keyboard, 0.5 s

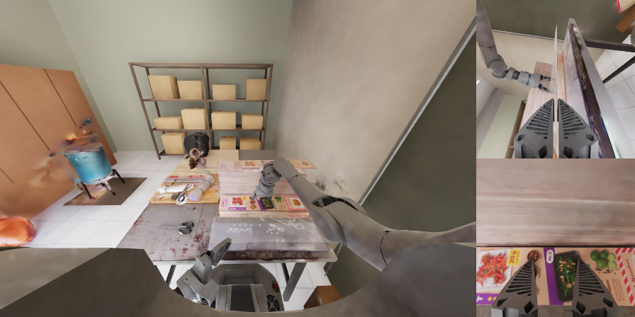R 157 652 659, 0 91 42, 100 0 0, 103. L -43 643 369, 62 8 78, 2 99 -12, 8. Base. Camera 718, 0 47 88, 100 -1 0

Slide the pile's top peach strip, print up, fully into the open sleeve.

R> d2 r2 s2 x1 L> x8
